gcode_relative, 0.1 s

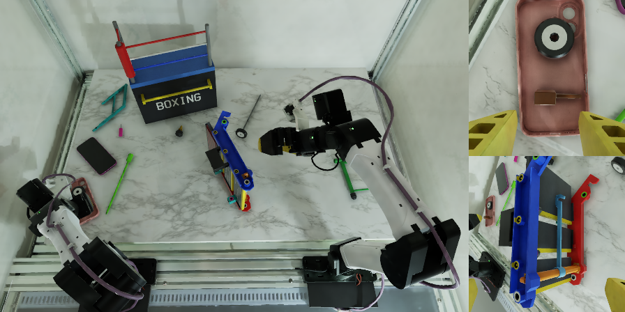R 262 -115 245, 25 72 -65, 36 -69 -63, 92. L 171 449 62, 45 22 -86, 45 -89 1, 44. Camera -170 -5 946, 50 -1 -87, -1 -100 1

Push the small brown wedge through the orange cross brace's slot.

T1 G91 G1 X0.0 Y0.0 Z0.0 A0.0 B0.0 C0.0 S92.5
T2 G91 G1 X1.1 Y0.7 Z-2.7 A0.0 B0.0 C0.0 S45.3
